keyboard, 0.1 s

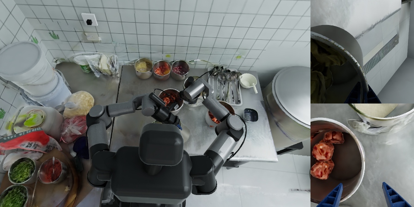R 207 1103 589, -5 97 25, 92 15 -37, 55. L 151 1038 365, 68 69 -23, 65 -72 -23, 5. Camera 1311, 0 89 46, 100 0 0

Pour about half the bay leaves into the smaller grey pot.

L> a20 r4 w9 i1 q2 j4 x5
